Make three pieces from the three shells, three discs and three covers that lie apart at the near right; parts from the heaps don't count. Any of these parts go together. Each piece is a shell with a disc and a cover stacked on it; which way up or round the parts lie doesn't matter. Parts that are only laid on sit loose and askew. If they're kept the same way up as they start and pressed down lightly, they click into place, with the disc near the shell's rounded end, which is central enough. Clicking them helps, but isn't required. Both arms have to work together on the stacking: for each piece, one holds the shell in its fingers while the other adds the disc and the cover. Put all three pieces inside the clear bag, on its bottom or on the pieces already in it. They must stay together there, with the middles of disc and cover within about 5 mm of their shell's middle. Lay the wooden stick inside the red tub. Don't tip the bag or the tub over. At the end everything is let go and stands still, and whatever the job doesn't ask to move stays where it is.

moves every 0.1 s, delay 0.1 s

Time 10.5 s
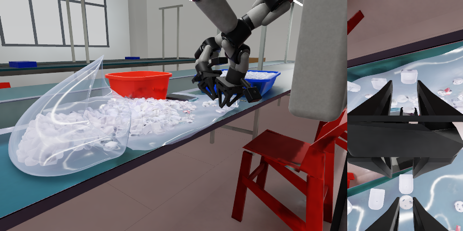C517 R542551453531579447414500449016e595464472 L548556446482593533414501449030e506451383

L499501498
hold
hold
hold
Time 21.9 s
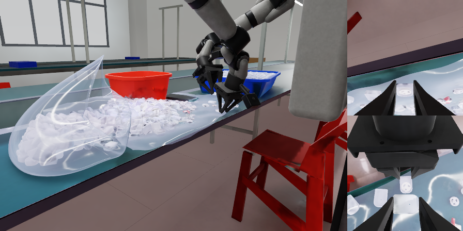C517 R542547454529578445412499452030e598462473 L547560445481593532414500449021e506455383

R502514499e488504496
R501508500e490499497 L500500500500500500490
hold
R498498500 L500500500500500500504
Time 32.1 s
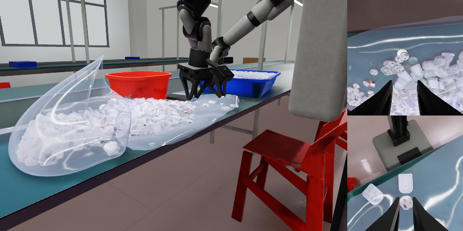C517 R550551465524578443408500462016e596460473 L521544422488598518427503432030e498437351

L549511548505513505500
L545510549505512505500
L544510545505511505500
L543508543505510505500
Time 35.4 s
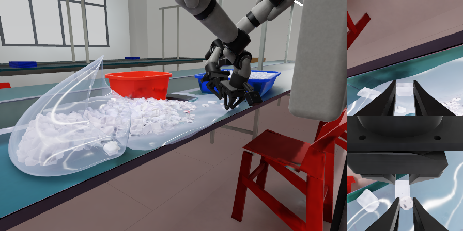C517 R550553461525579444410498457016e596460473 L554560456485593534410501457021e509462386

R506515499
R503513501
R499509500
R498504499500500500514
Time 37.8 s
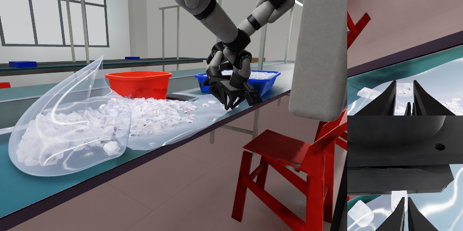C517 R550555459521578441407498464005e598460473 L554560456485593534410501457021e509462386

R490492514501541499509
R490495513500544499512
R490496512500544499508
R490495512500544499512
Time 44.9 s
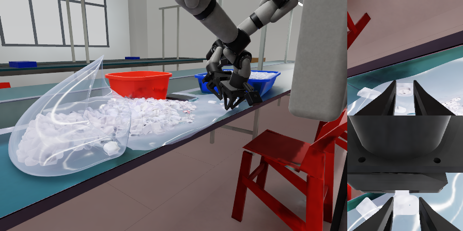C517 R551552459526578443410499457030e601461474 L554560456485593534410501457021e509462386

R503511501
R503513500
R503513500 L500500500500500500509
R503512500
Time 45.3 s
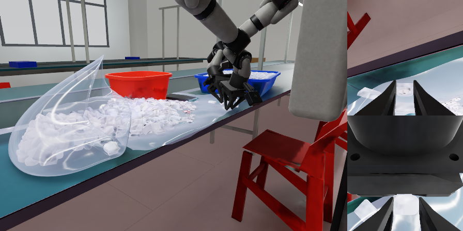C517 R553556459526579444409500458030e601463473 L554560456485593534410501457021e509462386

R501510499
R500511499
R500510499
R500509499
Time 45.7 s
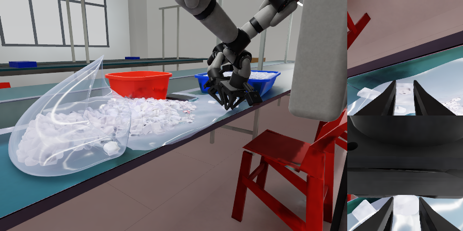C517 R553558459527578444410499456030e600465473 L554560456485593534410501457021e509463386

R500505499 L500500501500500500490
R500503499
R500501499500500500514
R500499500500500500512 L500499501500500500504
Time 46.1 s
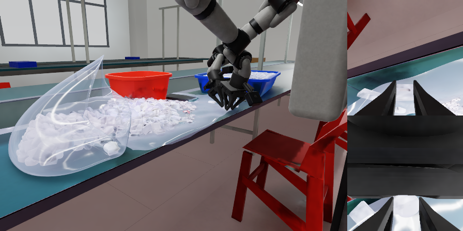C517 R553559459526578444410499457033e600465473 L554561456485593534410501457021e509463386

R500490502500500500509
R499481505 L500500500500500500490
R494476516
R492478527 L500500500500500500504
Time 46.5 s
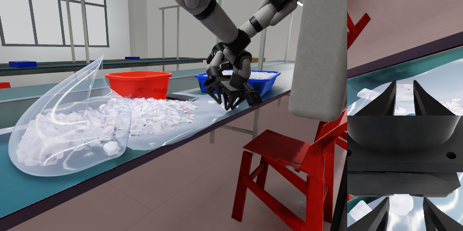C517 R551555459526578443410498457041e600464473 L554561456485593534410501457021e509463386

R492485525
R491489517
R494494506 L500500500500500500490
R498498502e494497499
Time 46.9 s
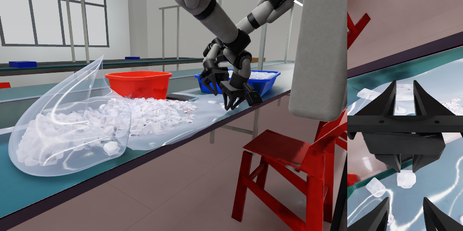C517 R549549467526578444410499457041e597462473 L554561456485593534410501457021e509463386

Re496497499 L500500500500500500504
hold
R499498501
R499499500 L500500500500500500490
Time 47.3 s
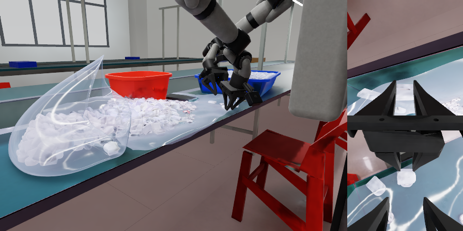C517 R549549467527578444410500457041e596462473 L554561456485593534410501457021e509463386

hold
L500500500500500500504
L500492500
L499484499
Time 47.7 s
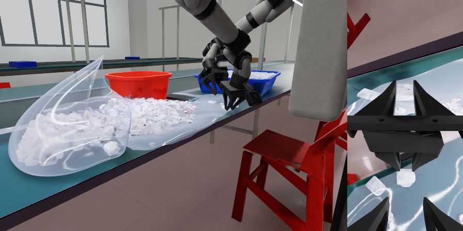C517 R549549467526578444410500457041e596461473 L554560456485593534410501457021e508462386

L490476491499495499490
L478474480496491497490
R501500502502500500500e495493499 L464480467494486495504
R501500502503499501500e496491499 L456484461494483495500
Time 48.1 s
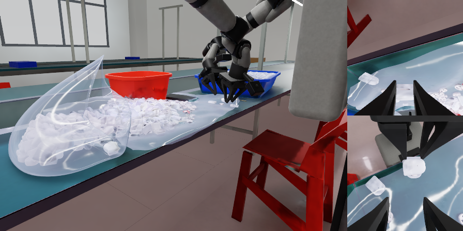C517 R549549467526579444410500457041e596461473 L549551450487595530414504449021e503455378

R501499505505498503500 L455488457494482494500
R501499505506497504500 L456487457494483493490
R504500506508497504496 L457486459494483493490
R508501510510497504500 L457484460494482493504
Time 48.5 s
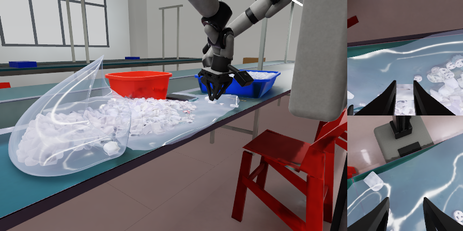C517 R548549468524583450411498454041e596457473 L534547434489598519427505432021e498447363

R508500511511496505494 L460485459495482493500
R507500512512496506500 L459485459495483493500
R507500511512497506500 L459485459494483493490
R508500511511497506500 L459484460495483493490
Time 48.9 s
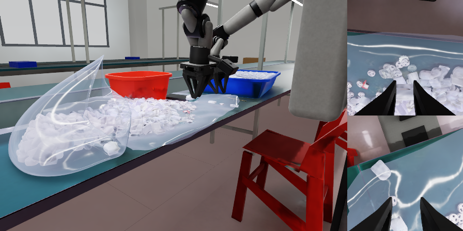C517 R549549472518592466415498448034e602451474 L517541415497600507448504415021e498437343

R507500510510497505495 L458485459495483494504
R506501509509497504495 L456487458495484494500
R505503507508498504495 L453489457496486496490
R505504507507498504500 L453490457497488497490
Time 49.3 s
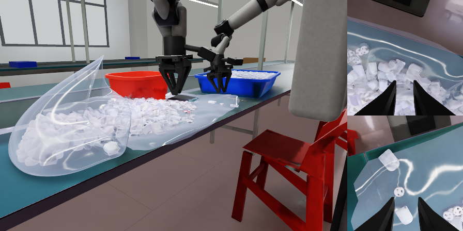C517 R551549475514596477417498444028e607447474 L504537401505600500464502407021e501431331

R505505506505499502500 L454493456498491497504
R504507505504499502500 L452494457499494498500
R503509502503500501500 L456497459500496499490
R504511500 L460498462
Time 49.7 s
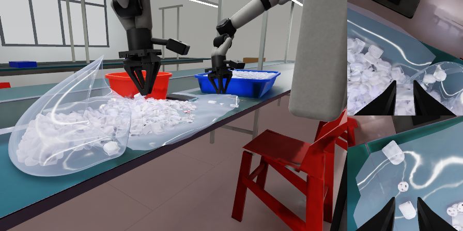C517 R551550477510598484418499442027e609447474 L486534384509600498474500403021e505428323

R504512499 L469500468500500500504
R502511500 L474501473
R501509501 L482501482
R500507501 L486501487500499500490
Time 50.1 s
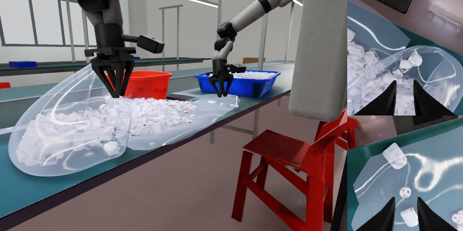C517 R552554477511598484418500442027e609448474 L474533372509600498474501403021e506428320

R500505500 L494501493
R500503501 L498501497501500500504
R500502501
hold
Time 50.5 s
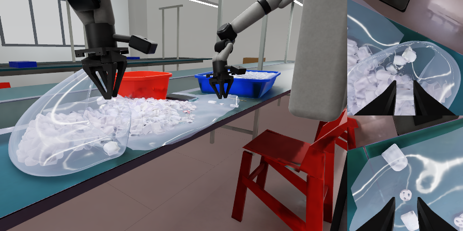C517 R552555476511598484418500442027e608449474 L471534370508600499475501403021e506429320

L500501499500500500490
R500502501
L500500499500500500504
hold
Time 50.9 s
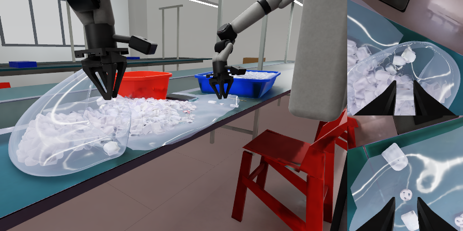C517 R552555477511598484418500442027e608449474 L471534370509600499475501403021e506429320

L499500500500500500490
hold
L500500500500500500504
hold
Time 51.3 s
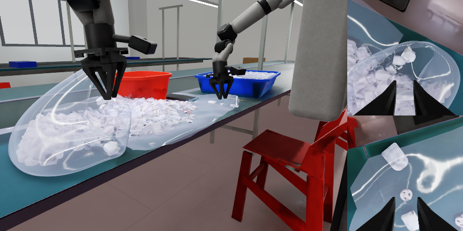C517 R552556477511598484418500443027e608449474 L471534370509600499475501403021e506429320

L500500500500500500490
R500504500 L500509500
R501508500 L500517500500500500504
R501510499 L500529498
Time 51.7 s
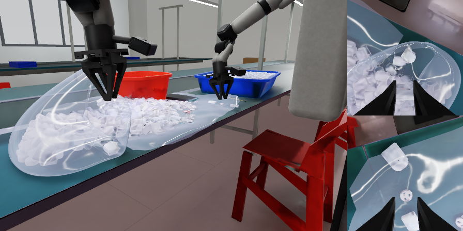C517 R553556477511598484418500442027e608450474 L471535369509600499475501403021e505430320

R500509500 L501535501500500500490
R499507501 L502532500
R499506501 L502526500499500500504
R498506502 L499519501
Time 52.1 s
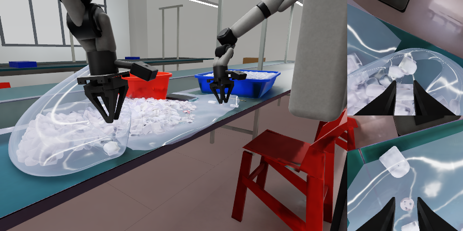C517 R553560476511598484418500442027e607452474 L472547369509600499475501403021e502435323

R498506502 L499515501500500500490
R498504501500500501485 L499508501501500500514
R499503501500500501485 L498504501500499500510
R499501500500500500491 L498501501500499501507
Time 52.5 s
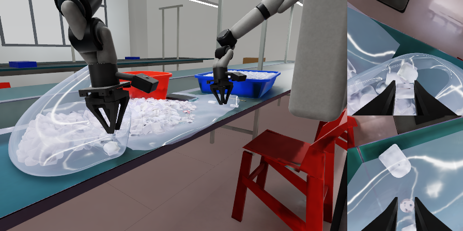C517 R553561477511598484419500442016e607453474 L472552369509600499475501403031e501438325

L498500501
R499492500 L500491501
R499484500 L499482501
R504470499495505498506 L501465502500501500500
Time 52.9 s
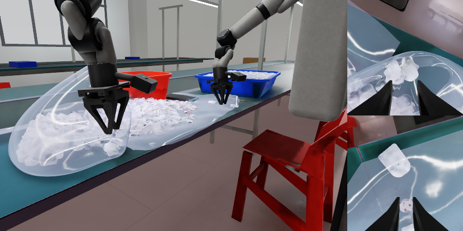C517 R552560476511598484419499442016e607452474 L471551369508600499475501403031e501437324

R509461500490509495500 L502453502
R518468501483515491500 L519464517501508503500
R519477501478519489500 L536481530502514506500
R518488500479518489500 L549496540502516506500
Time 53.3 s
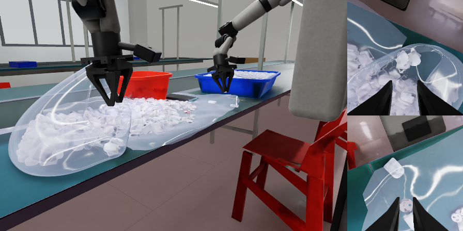C517 R555547475514592464410497456016e608448474 L476537374506600500469502405031e505430321

R514495497482514491500 L547501540501514506500
R505504494487509495500 L543503544502509507500
R503510497491506497500 L546505546502505506500
R502514498495502499500 L547507546501501506500
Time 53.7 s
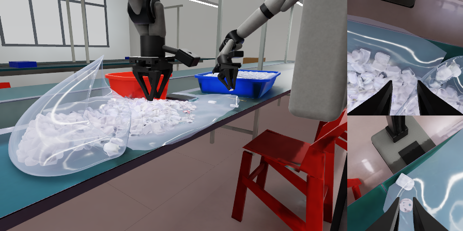C517 R561547475515580442403500474016e607453474 L494538390498600502455501411031e504430325

R500514498 L547508547502499506500e484522527
R499508498 L550510547502498504500e483529533
R498502499 L551511546501498504500
R499498501 L549509548502498505500
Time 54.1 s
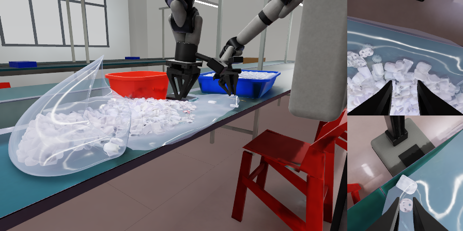C517 R561551474516578440403500476016e605458474 L511541409489599505458499409031e499438336

R499498501 L552508549503499505500
R499498501 L552508548502498504500
R499498501 L551509548502498504500
R499498501 L548510548502497505500
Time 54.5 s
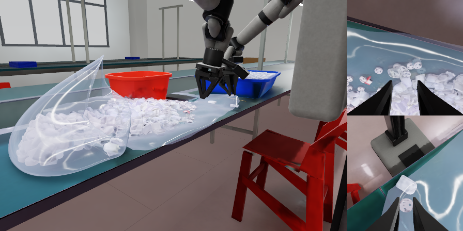C517 R561551474515578440403500475016e605458474 L529545428481598508462500408031e497451357

L549508548502498506500
L551508548502498505500
L551508547502498505500
L548508544502498505500
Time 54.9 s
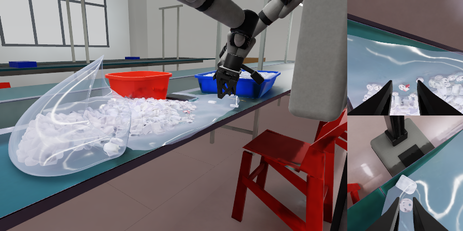C517 R561551474515578439403500475016e605458474 L546548448472596510466500406031e506463381

L547506542502498504500
L540505534502498503500e544505540
L534505528501498503500e541500533
L523510518
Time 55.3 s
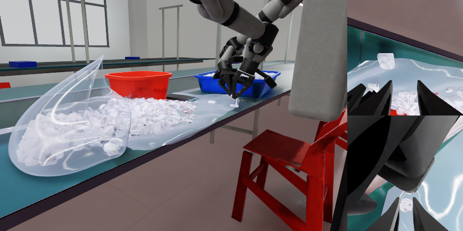C517 R561551474515578439403500475016e605458474 L562552464464593512469500405031e522470398

L514515511
L507519501
L501519498
L501510499
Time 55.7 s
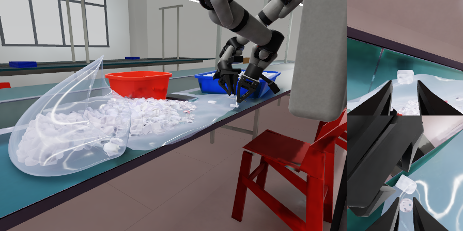C517 R561551474515578440403500475016e605458474 L565557467464593511471501404031e529473402

L503503499
L502499500
hold
hold
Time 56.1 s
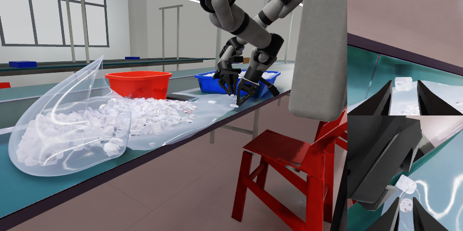C517 R561551474515578440403500475016e605458474 L565558467465593511471500404031e530474402

L502502500
L504503501
L504504501
L502504500
L501504499
L500503499
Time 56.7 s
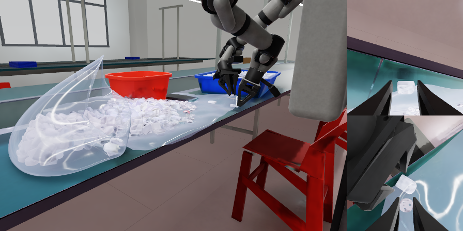C517 R561551474515578440403500475016e605458474 L566560467465593511471500404031e531475402

L500502499500500501483
L500502500500500501483
L500501499500500500491
hold
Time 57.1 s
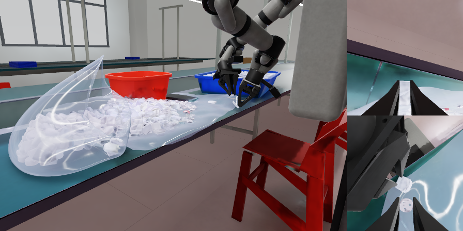C517 R561551474515578440403500475016e605458474 L566560467464593511471500404012e531475402

L498495499500508500500
L498491499500516500500
L494491498501531501500
L491496496501541501500
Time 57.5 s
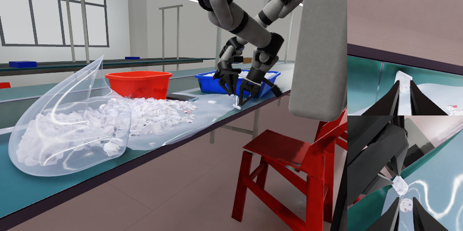C517 R561551474515578440403500475016e605458474 L568558467468593518454501411013e527472401

L487499494500544502500
L485499495500544502500
L489499497501536501500
L491500498501527501500
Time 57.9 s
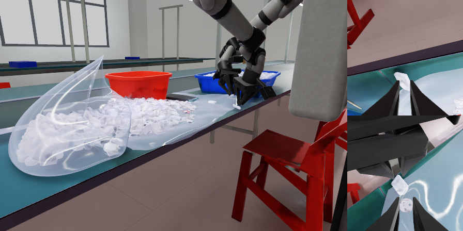C517 R561551474515578440403500475016e605458474 L566558466484593533411502454013e519461398

L494504498500516501500
L495506499500509501500
L495506500500504501500
L497504500
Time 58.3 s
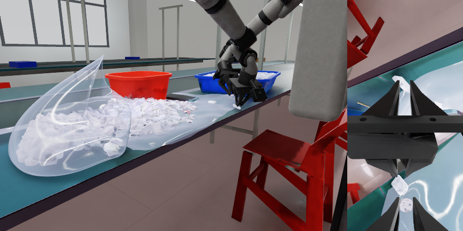C517 R561551474515578440403500475016e605458474 L565559465492593536403502474013e518457397

L498502501
hold
hold
hold
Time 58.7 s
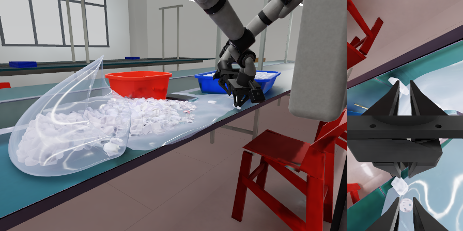C517 R561551474515578440403500475016e605457474 L564560465492593536403501475013e519457398

hold
R494495500 L501494502499494503500
R488489500 L502488504497487506500
R480481500 L506489508493473511513
R475478500 L512493510490464515513
R477487498 L516497510488462515516
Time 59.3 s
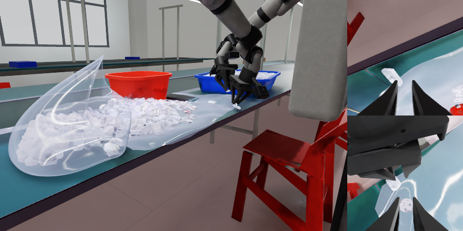C517 R556546475514578440403499476016e604456474 L562557467470592526414486451021e524459401

R483498498 L516497510489463514510
R492509497 L514500507492472510509
R498515499 L513503502494480506505
R501512499 L507505498496489502500
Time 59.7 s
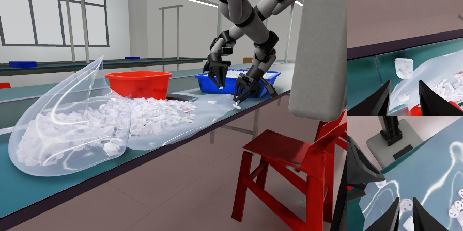C517 R550544474515578440403499475016e601456474 L565557472448585496448465422035e541468409

R500506499 L499508495498495501500
R498501499 L498506495
L498503497
L498501498
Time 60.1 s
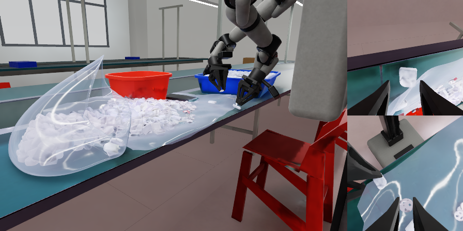C517 R551547474515578439403500475016e600458474 L566559471448585491453463420037e546471410

L498501498
hold
hold
hold
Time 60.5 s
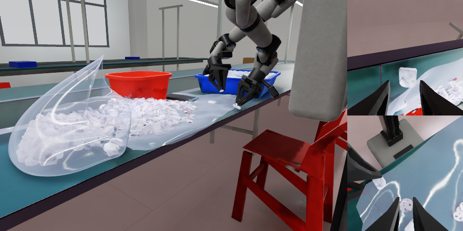C517 R551547474515578439403499475016e600458474 L566559471448585491453463420037e546471410

hold
hold
hold
hold
hold
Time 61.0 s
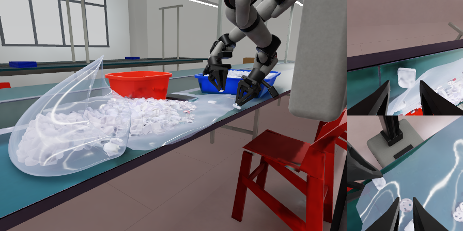C517 R551547474515578439403499475016e600458474 L566559470448585490454462420037e546471410

hold
L499501499
L498501499
L497502499500500500495
L497503499500500500495
L499503499500501499494
L499502500
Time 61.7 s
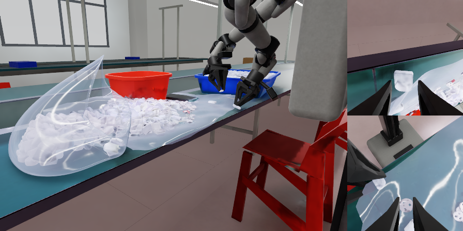C517 R551547474515578439403499475016e600458474 L564561469447584489455461420031e545471409

L500502500500501500495
L501501501
L501501502501501499485
L501501501501501499487
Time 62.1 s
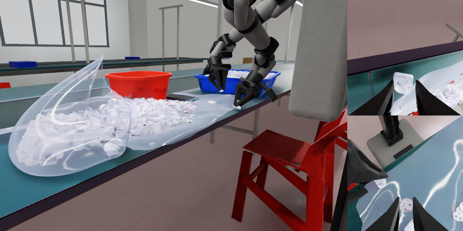C517 R551547474515578439403499475016e600458474 L563561469447584488455461420024e545472409

L501500502501501499493
L501500501501501499493
L502501501501500499493
hold
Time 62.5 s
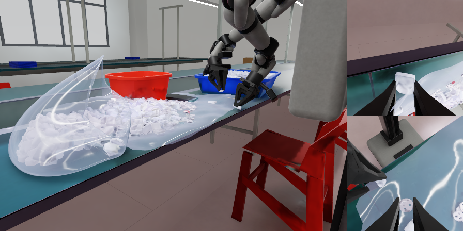C517 R551547474515578439403499475016e600458474 L564561469448584489454461420021e544472409

L501492501
L502483502500501499490
L495481499500511492490
L489485494499520485504
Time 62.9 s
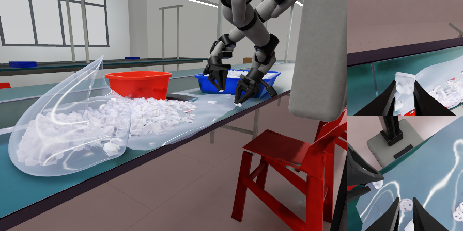C517 R551547474515578439403499475016e600458474 L565558470450587492450464421021e541469409

L474493490500524483500
L467499489499524483490
L470500487499525481490
L478498489499526480504
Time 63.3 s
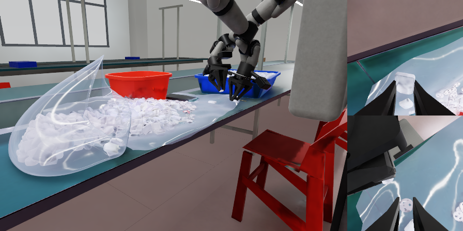C517 R551547474515578439403499475016e600458474 L559555466475597505419481445021e524460403

L482500492500520485500
L485504495500514489490
L491508498500507494490
L496510500500503498504
